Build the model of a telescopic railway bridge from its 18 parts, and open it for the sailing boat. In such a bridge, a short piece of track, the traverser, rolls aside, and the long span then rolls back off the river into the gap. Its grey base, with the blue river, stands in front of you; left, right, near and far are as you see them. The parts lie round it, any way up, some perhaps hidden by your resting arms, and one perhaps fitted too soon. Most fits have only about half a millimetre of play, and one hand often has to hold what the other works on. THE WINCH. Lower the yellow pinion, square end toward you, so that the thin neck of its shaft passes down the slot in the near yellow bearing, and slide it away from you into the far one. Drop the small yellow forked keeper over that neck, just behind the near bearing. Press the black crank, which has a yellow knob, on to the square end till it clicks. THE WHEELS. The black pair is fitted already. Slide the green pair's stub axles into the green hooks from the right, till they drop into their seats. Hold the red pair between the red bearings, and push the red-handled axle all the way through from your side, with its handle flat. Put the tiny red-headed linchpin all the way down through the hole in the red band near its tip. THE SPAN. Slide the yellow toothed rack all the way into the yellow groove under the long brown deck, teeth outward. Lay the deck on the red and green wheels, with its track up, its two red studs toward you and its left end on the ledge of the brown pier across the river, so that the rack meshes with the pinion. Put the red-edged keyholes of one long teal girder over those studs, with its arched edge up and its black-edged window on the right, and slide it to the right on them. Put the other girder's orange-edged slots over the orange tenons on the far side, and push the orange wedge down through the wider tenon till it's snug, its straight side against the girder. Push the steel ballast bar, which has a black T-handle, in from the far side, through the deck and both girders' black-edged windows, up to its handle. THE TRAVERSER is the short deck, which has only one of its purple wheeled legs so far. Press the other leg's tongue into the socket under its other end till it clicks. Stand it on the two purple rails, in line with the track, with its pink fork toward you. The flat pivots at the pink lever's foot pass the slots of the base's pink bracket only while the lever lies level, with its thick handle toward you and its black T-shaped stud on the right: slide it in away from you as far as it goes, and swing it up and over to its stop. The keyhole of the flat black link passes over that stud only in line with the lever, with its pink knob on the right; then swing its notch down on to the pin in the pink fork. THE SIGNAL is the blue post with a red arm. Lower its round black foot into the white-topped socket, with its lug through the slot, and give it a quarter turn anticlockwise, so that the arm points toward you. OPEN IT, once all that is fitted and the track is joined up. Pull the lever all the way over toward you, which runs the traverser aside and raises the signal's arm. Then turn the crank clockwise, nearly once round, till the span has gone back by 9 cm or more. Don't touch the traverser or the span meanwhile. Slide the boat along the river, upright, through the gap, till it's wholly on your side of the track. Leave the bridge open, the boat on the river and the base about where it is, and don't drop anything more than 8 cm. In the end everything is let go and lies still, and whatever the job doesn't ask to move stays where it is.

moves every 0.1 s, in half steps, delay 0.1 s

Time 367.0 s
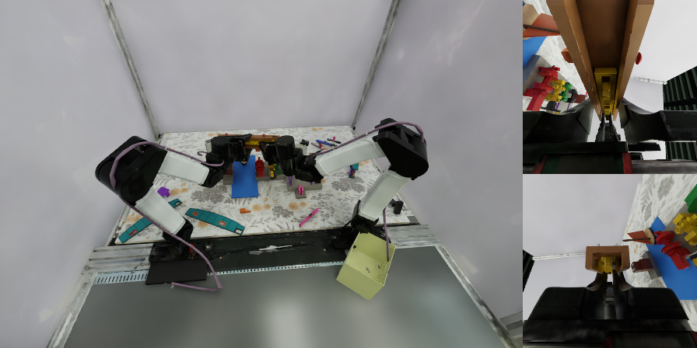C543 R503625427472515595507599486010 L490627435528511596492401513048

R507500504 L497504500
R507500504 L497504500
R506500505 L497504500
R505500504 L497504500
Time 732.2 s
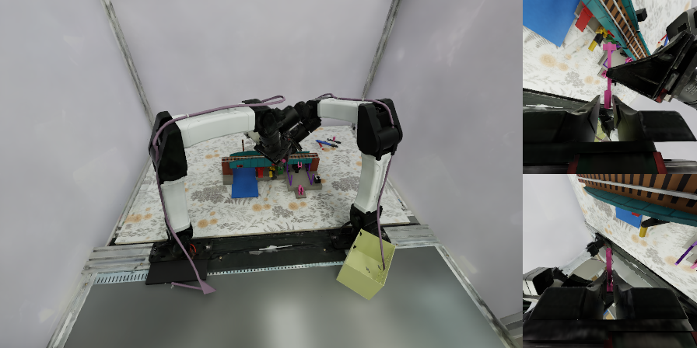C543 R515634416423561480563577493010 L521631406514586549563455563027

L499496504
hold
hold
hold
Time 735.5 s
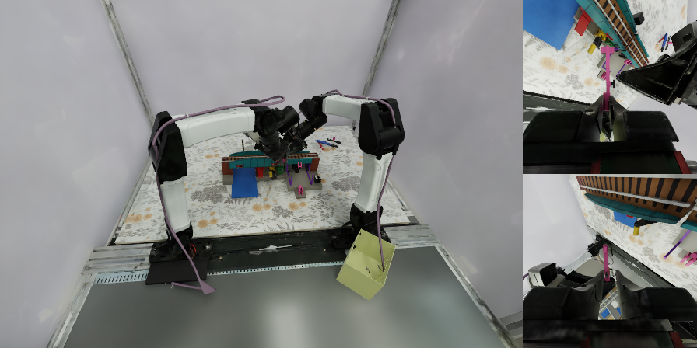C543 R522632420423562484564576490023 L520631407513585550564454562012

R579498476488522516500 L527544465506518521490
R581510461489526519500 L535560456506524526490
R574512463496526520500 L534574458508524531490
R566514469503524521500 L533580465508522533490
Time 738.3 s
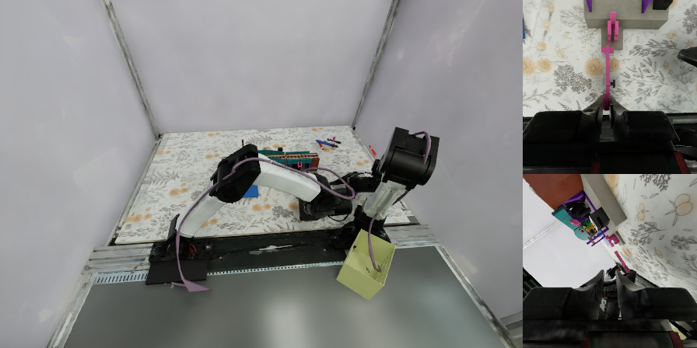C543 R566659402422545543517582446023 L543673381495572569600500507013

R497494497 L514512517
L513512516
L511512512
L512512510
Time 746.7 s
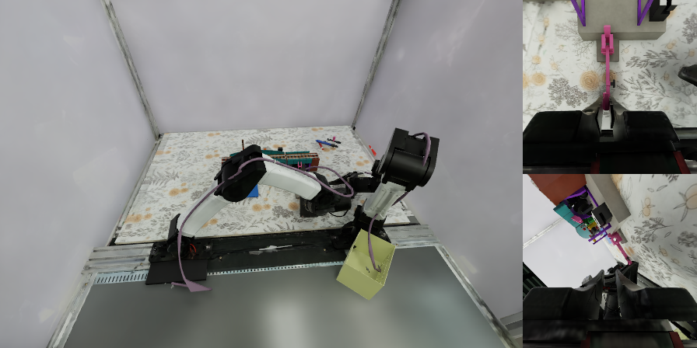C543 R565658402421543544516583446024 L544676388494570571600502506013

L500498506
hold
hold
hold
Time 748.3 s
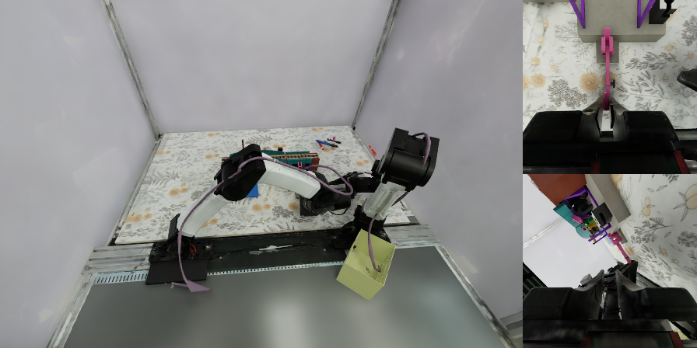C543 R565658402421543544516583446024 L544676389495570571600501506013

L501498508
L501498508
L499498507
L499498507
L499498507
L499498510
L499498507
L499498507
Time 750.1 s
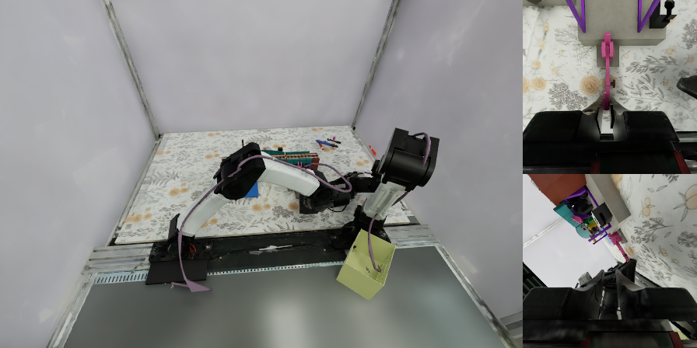C543 R565659402421543544516583446024 L544676390495571570600501506012

L502498504
L502498504
L502498504
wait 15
L502494501493500499490
L502488501483500498490
L502480501473500498490
L502476501463500497490
L500472503456500496490
L500470506451500495490
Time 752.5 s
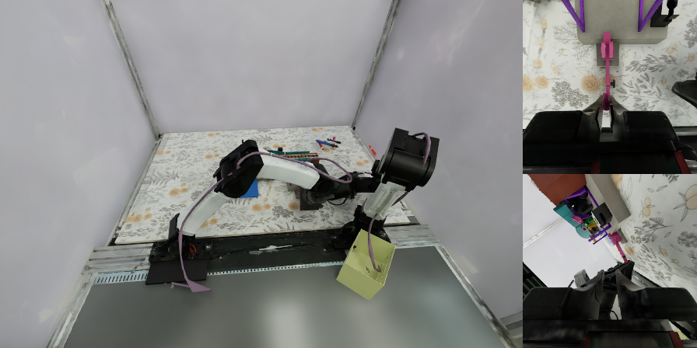C543 R565659402421543544516583446024 L544673390494581559600502507012

L501470508451500495490
L499474510454502495490
L499488507470502498490
L499502504484502500490
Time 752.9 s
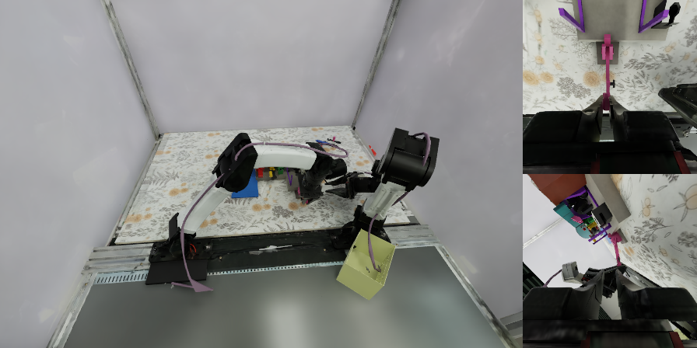C543 R565659402421543544516583446024 L544667391497593537600500507013

L500510503493502502490
L502514501
L502514501
L502514501
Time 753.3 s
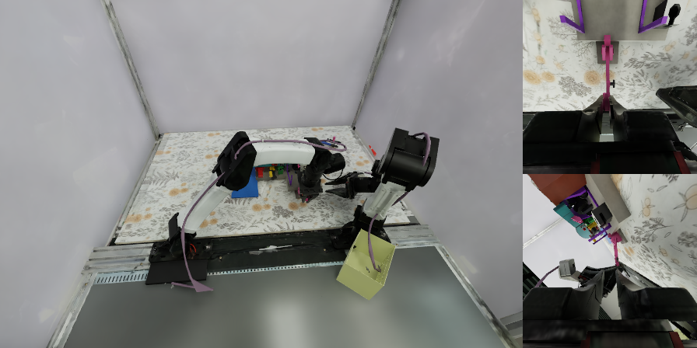C543 R565659402421543544516583446024 L544666392497593535600500507013

L502514501
L502514501
L502512501
L502512501
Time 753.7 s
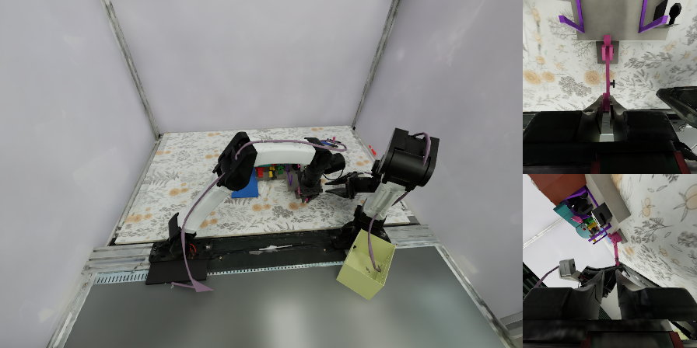C543 R565659402421543544516583446024 L544666392497594535600501506013

L502512501
L501510498500500500508
L501508496
L501508496
L501508496
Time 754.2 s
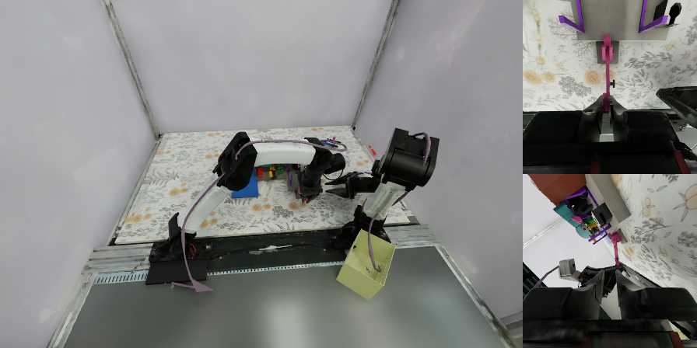C543 R565659402421543544516583446024 L544667392497594535600501506013

L501508496
L501508496
L501508496
L500508497
L500508497
L500508497
L500508497
L500506494
L499504492
L499504492
L499504492
L499502492
L499502492
L498500493
L500498494
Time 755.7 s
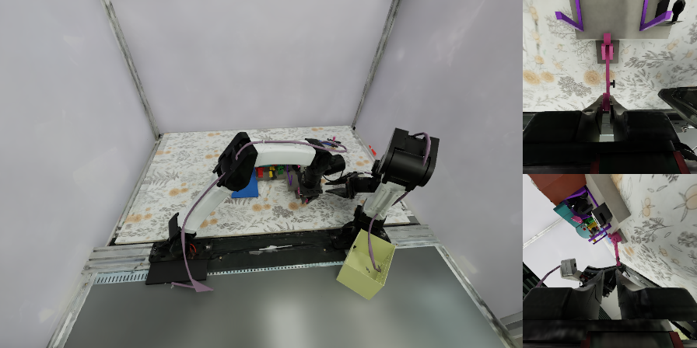C543 R565659402421543544516583446024 L544668391497594535600501506013

L498496496
L500492497
L500492497
L498492496
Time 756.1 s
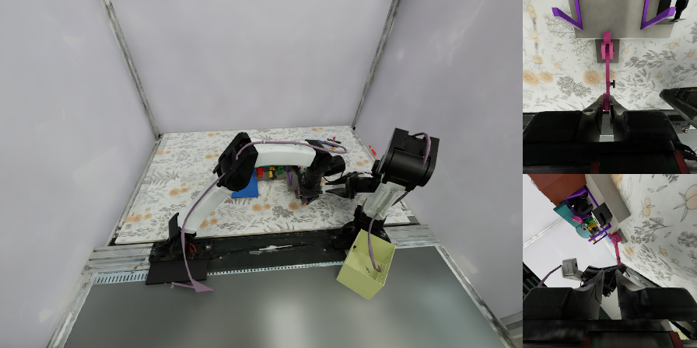C543 R565659402421543544516583446024 L544668391497594535600501506013

L498492496
L498492496
L497492497
L497494497
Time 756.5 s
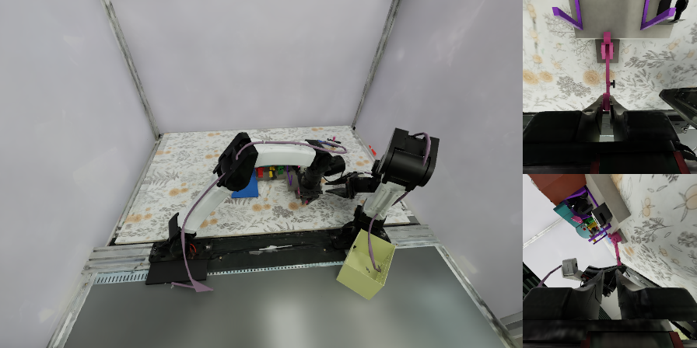C543 R565659402421543544516583446024 L544668391497593536600501507013

L497494497
L497494497
L497494497
L497494497
L497494497
L497494497
L498494499
L500494497
L500496497
L500496497
L501496498
L500490503507500501500
L501484508513502500500
L499470520524502502500
L497456534534500503500
L496450541539500504500
L495450549540500503500
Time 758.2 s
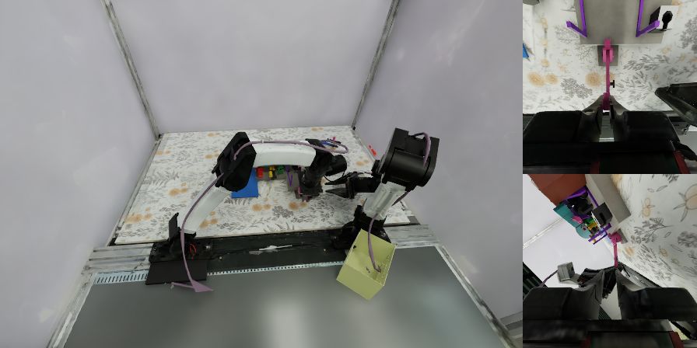C543 R565659402421543544516583446024 L544664393496589546600502506013

L496450557537498503500
L496448563536498502500
L494448569533498502500
L494450574533498502500
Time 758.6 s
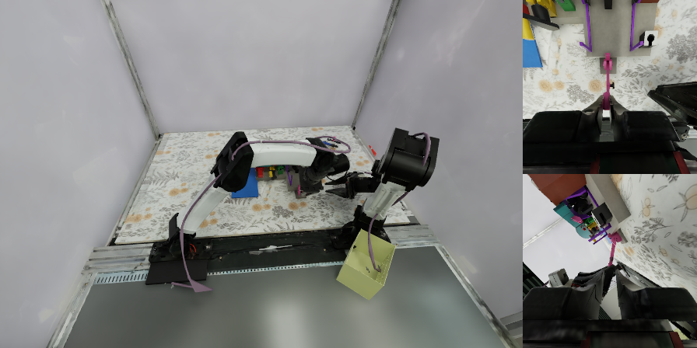C543 R565659402421543544516583446024 L543659397495582556600502506013

L492456580530498502500
L491458587530498502500
L492462596527498502500
L492470598524496502500
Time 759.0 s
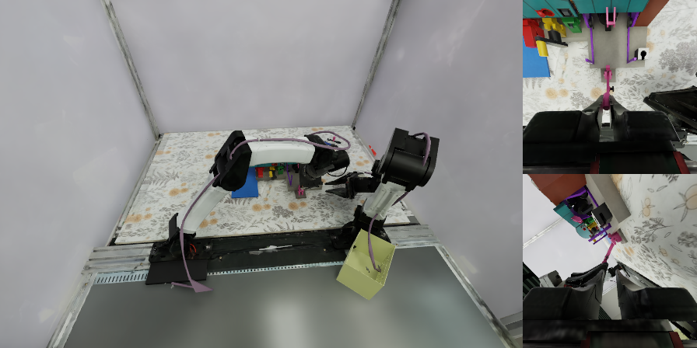C543 R565659402421543544516583446024 L543655403496577563600501505013

L490480597523498504500
L491490590520498504500
L494498571516500506500
L495504564513500506500
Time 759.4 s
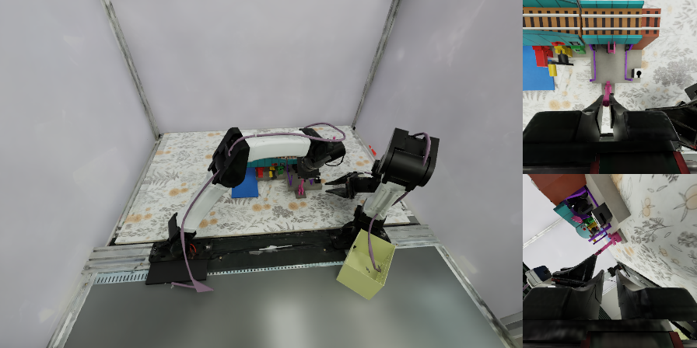C543 R565659402421543544516583446024 L542653412496574567600500506013

L498508561513500506500
L496512563512498505500
L495514564512498505500
L496514560512498505500
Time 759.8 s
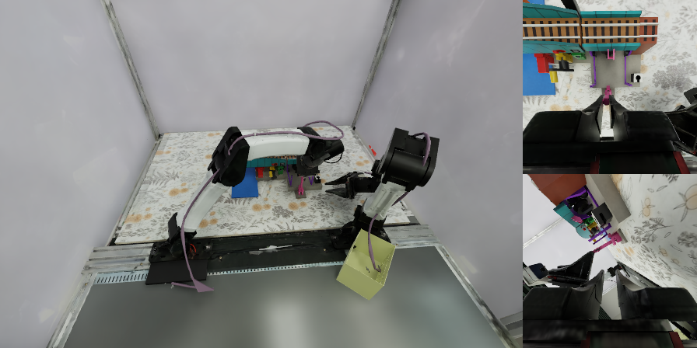C543 R565659402421543544516583446024 L542653415497573568600500505013

L496516560510498506500
L496518560510496506500
L496520560510496506500
L496520557509496505500
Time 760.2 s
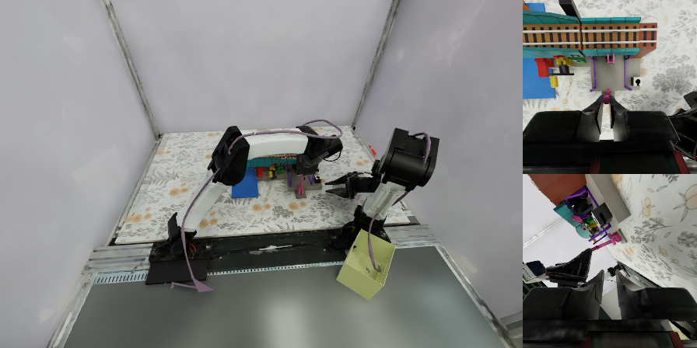C543 R565659402421543544516583446024 L542653417497573568600500505013

L498518551509496505500
L496518547509498505500
L498518543509498505500
L498518543509498505500
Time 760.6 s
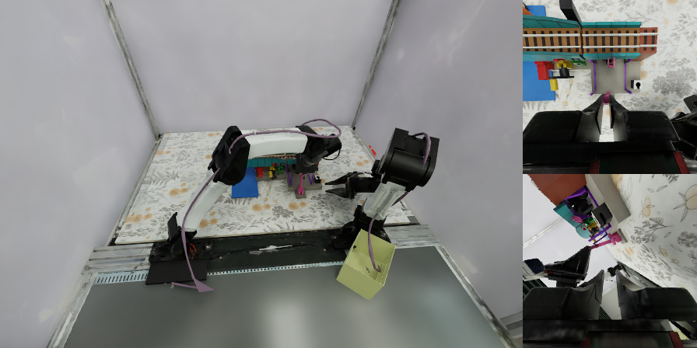C543 R565659402421543544516583446024 L542653418497573569600500505013

L498518543509496505500
L496516539509496505500
L498514527506496505500
L499508510
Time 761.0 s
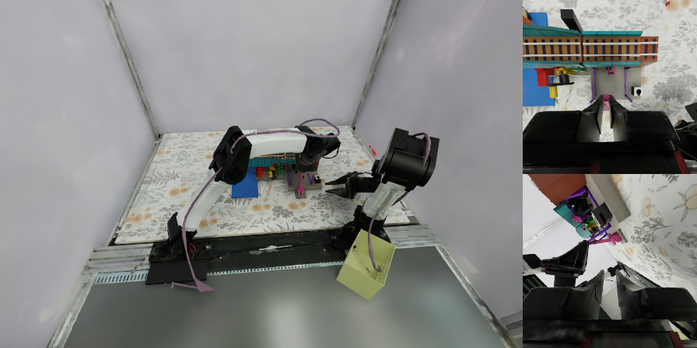C543 R565659402421543544516583446024 L542655424495570571600500507013

L500504497
L501502493
L499500492
L499500492
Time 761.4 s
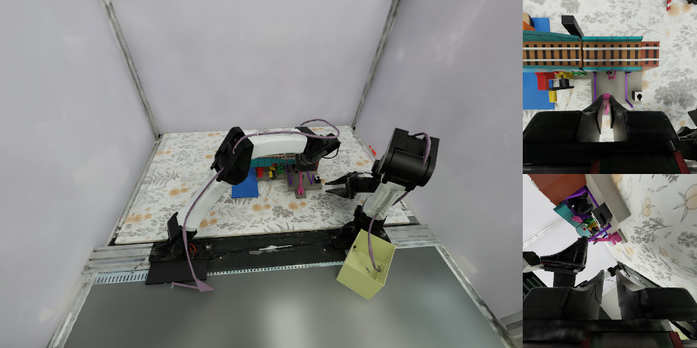C543 R565659402421543544516583446024 L542655425494569572600501507013

L499500492
L499500492
L499500492
L499500492
L499500492
L499500492
L501500493
L501500493
L502500494
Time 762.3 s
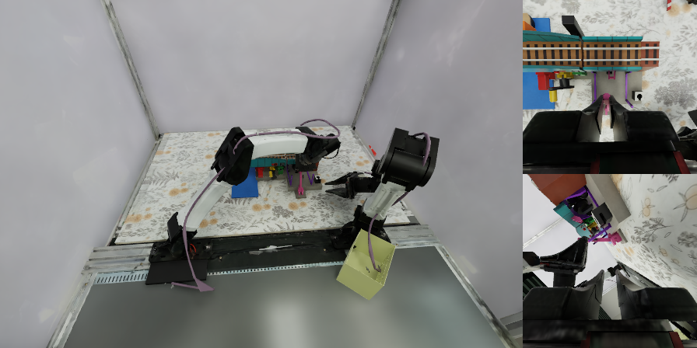C543 R565659402421543544516583446024 L542655425494569572600502507013

L501500496
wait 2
L500502500
L500504503
L499508507
L501510511
L501512514
L498516517
L499520523
L499524526
L498524527
L498526530
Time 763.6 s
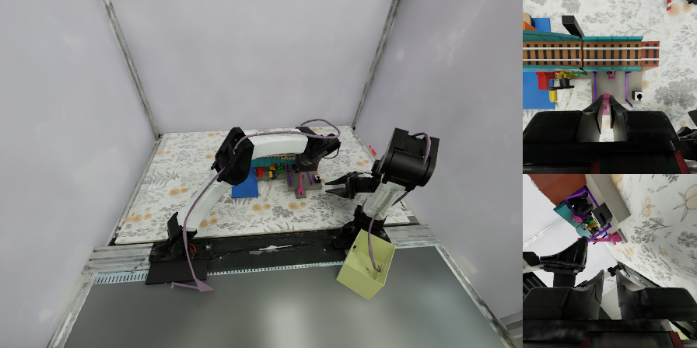C543 R565659402421543544516583446024 L542655425494569572600502507013

L500500500500500500500
L500500500
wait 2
L502500504
L502502507
L501504508
L501506508
L499506510
L500508513
L500508513
L500510516
L500510516
L500510516
L500510516
L500510516
L500510516
L500510516
L498510514
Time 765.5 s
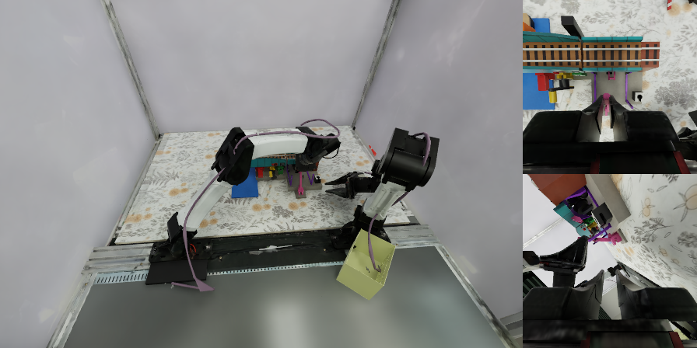C543 R565659402421543544516583446024 L542655425494569572600502507013

L498510514
L498508511
L499506507
L499504504
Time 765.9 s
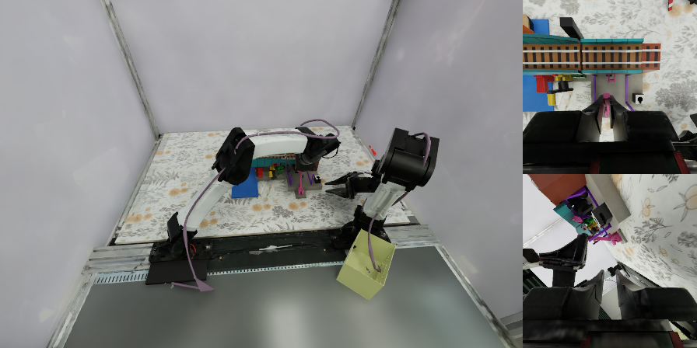C543 R565659402421543544516583446024 L542656427494569572600502507013

hold
hold
L500500500
hold
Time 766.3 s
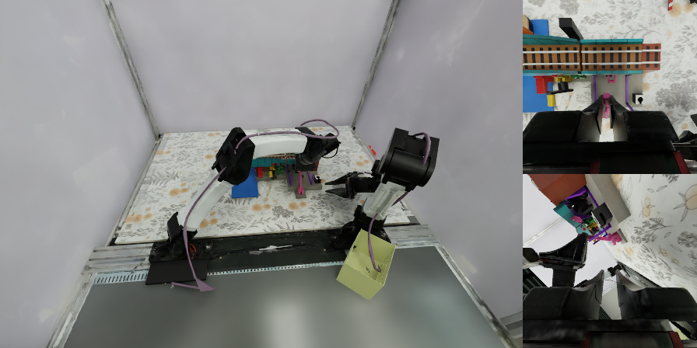C543 R565659402421543544516583446024 L542656427494570572600502506013

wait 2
L500500500501500498516
L500500500500500500516
L501498498500500500513
L508494488
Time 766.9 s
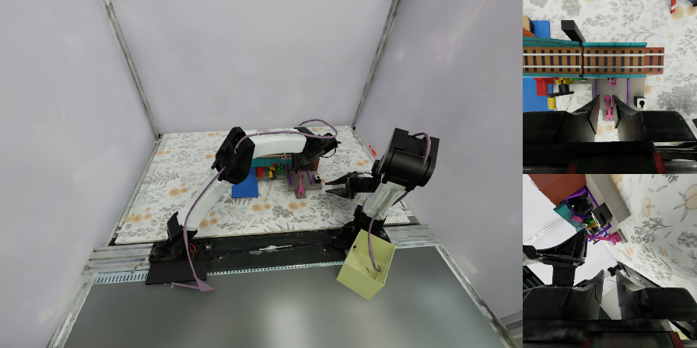C543 R565659402421543544516583446024 L540657429492569572600502509028

L512494484
L512494484
L508494488
L506496490
L504494493
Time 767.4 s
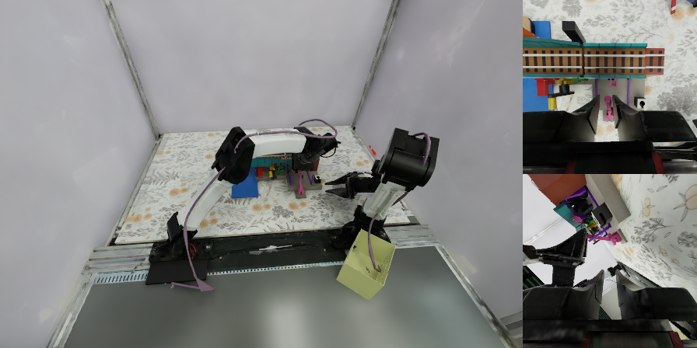C543 R565659402421543544516583446024 L541657428493569572600502508028

L501496498
L500496500
hold
hold
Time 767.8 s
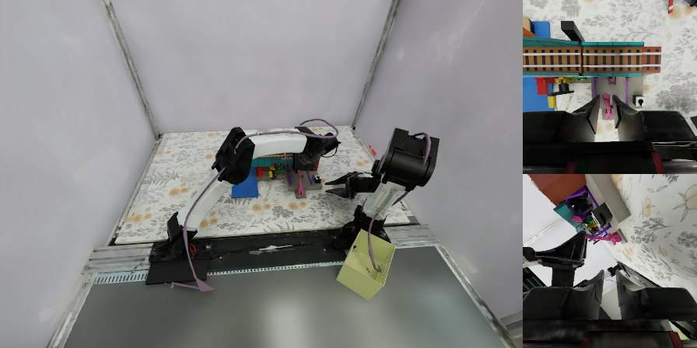C543 R565659402421543544516583446024 L541656428493569572600502507028

hold
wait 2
R501502508501496496500 L501494496
R504502517502494491500 L504486493
R515504541507490477500 L503470487
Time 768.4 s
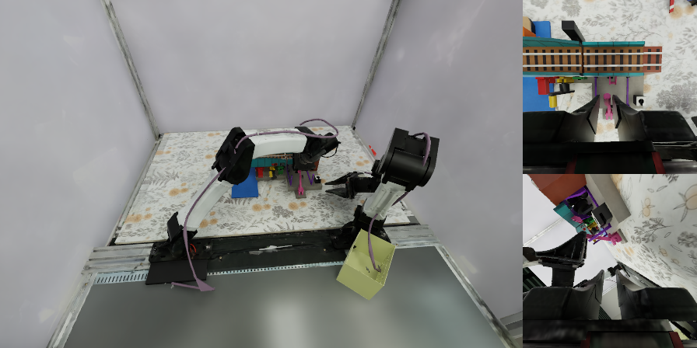C543 R565659402421543544516583446024 L541656427493569572600503507028

R525504563512486465500 L504458483
R533506584512486455500 L501456477498500499500
R538510594513488451500 L500460476498498499500
R533514576510492458500 L493472481
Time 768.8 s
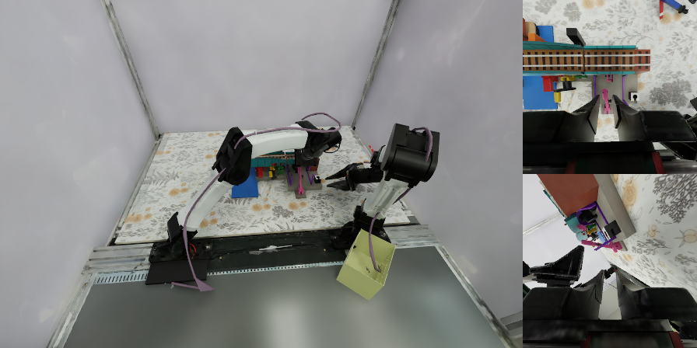C543 R569658412425553540533582453024 L543649425495569572600501506028

R534516577508496460507 L494476482497496492500
R536516578507498458507 L496482483497494485500
R536512581508498460505 L497482485496492480500
R538508591511500457500 L500478487496490470500
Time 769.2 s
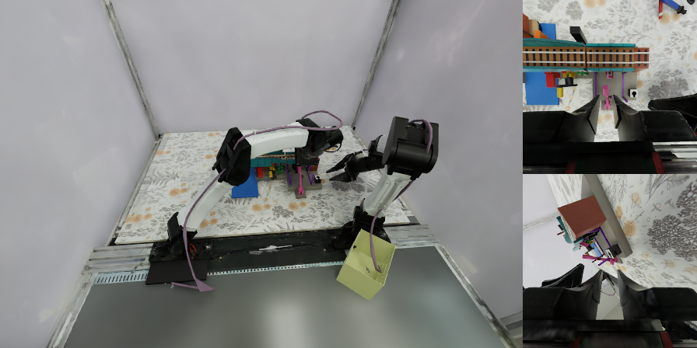C543 R573659423434564540548576457030 L541649423493570571600501509028

R540508592512502455500 L508470491497490458500
R540508592511504457500 L509470492498490453500
R542508599512506455505 L518470492499490449500
R545506602512508455505 L524470500500490448500
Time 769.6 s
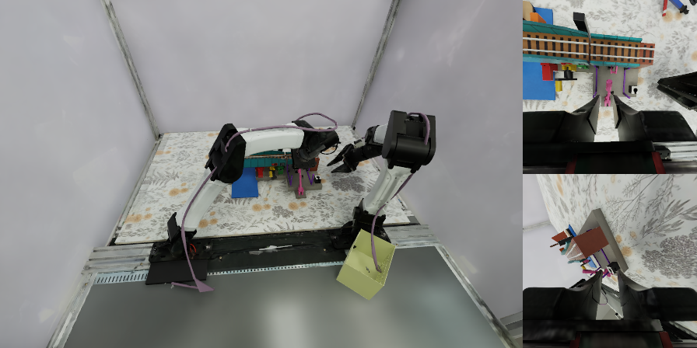C543 R577660434446573542561568460031 L541648420499572570599489513028

R543506603512508455500 L523476501500490448500
R544502606512510455500 L520478504500490448500
R545500607513512454500 L519476506499490446500
R545498607515512455500 L520470507500490445500
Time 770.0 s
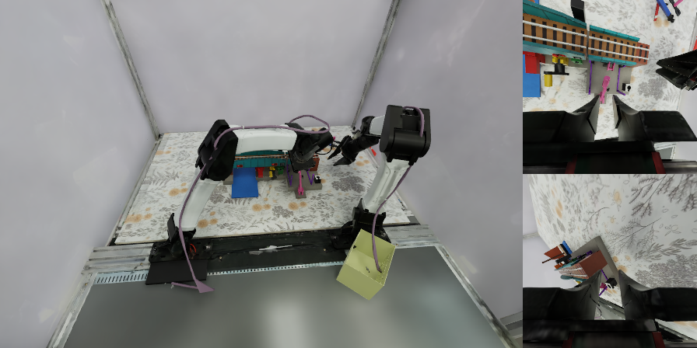C543 R582661448461580545572558461035 L541649419508572569595473518028

R545496610515514455505 L522468505500490445500
R547494611515516455505 L522470505500490445500
R545494613517516456500 L520470504500492445500
R545492613518518455500 L519472506500492445500
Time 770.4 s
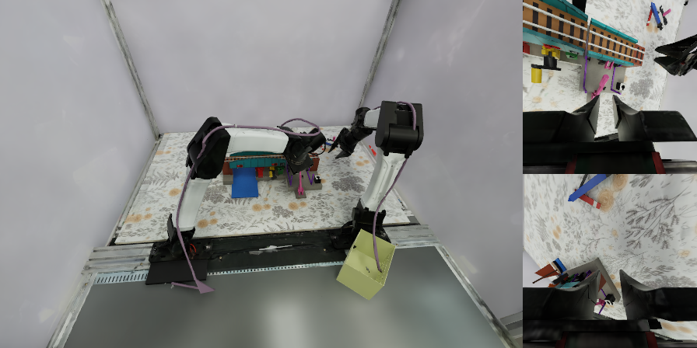C543 R587662461477584550580545460039 L542650418517571569587457523028

R545492613518518455500 L516470506500492445500
R544488612519518456500 L519468506501492443500
R544488614519520456500 L519466506501494443500
R544488614519520456500 L517466504503494442500
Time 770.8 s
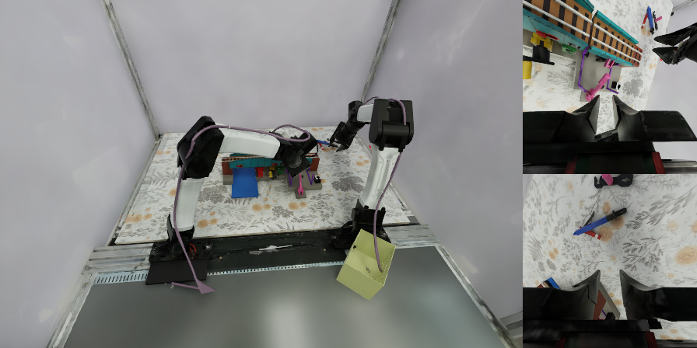C543 R591663475494584554585533458039 L542651418526568569577443527028

R541488612519520456500 L517464504503494444500
R540494610518520455500 L515462505504494443500
R539500608516520451500 L515460505505496441500
R537498601513518454500 L512460505506496444500
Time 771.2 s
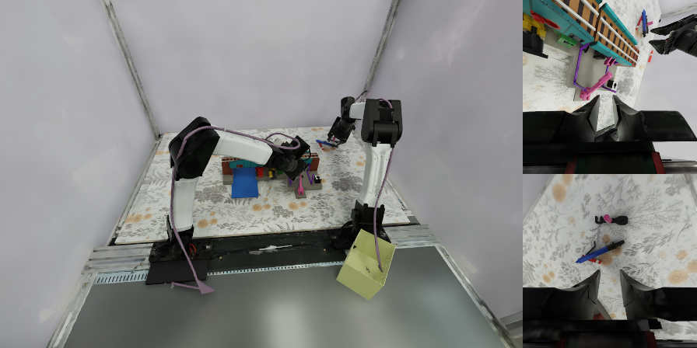C543 R595665489512581557587520454039 L542652417535562570565430530028

R534504590512516455500 L509458502505498441500
R531504574510514458500 L509452502505498441500
R529502559508512462500 L507452501506500444500
R523496544506508471500 L510448503506500453500
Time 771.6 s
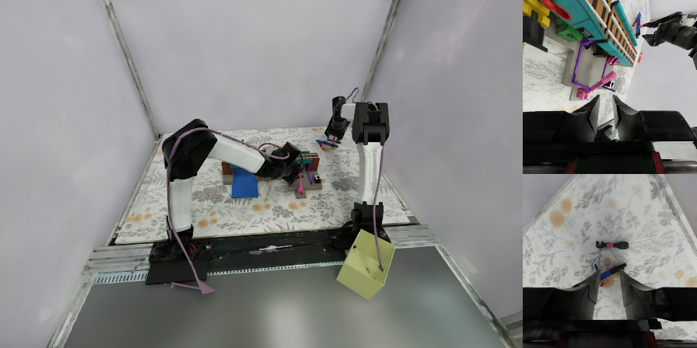C543 R597669500526577558586508450039 L541654416543556571551420532028

R524494534507508477500 L507446498506502447500
R525490529507506482500 L501448493507502443500
R522490524507506485500 L495454493507502448500
R518490518506504487500 L498448496506504450500
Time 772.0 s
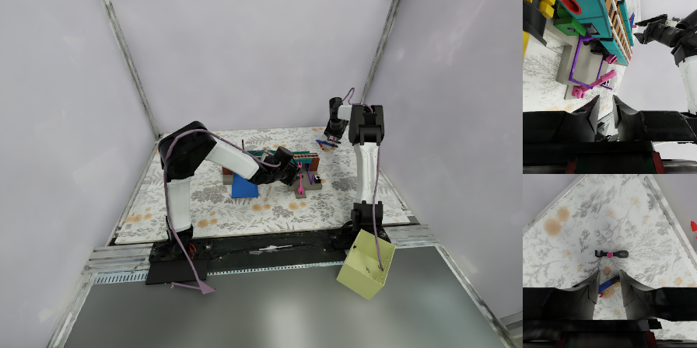C543 R599671503531576558586503450039 L539654415550549572537413533028

R517486514506506487500 L501438496509506450500
R515482516508506488500 L497440492509508450500
R515482516508506488500 L495444490508508454500
R515482516506504490500 L496442489508510457500
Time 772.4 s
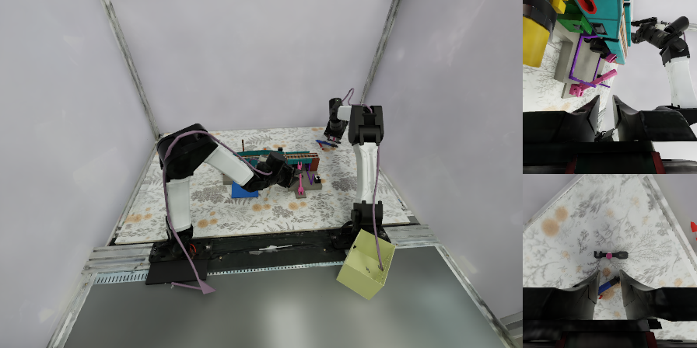C543 R599671503532576557586502449039 L538654414557541572525409532028

R513484516508504491500 L499438489508510457500
R508488512505502494500 L498444490509510465500
R503494508 L499450492508508472500
R500496506 L500454494507506480500
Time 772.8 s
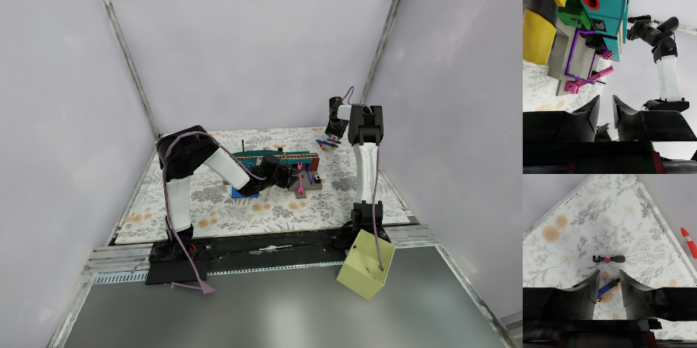C543 R601669505536573558585500448039 L538651413562533571515406531028

R497498503 L498460496506506481500
R496500502 L497466495505506485500
R494500500 L497468495505506485500
R496500499 L495470496505504488500
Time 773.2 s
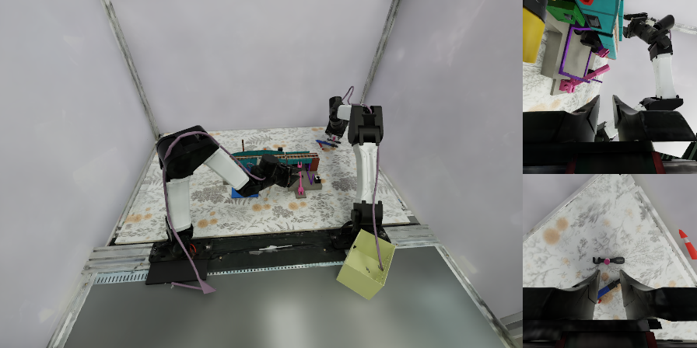C543 R602669505536572559585500448039 L538649413564531570513406531028

R496502499 L500472497505502488500
R496502499 L501480498504502493500
R496502499 L503492500
R496500499
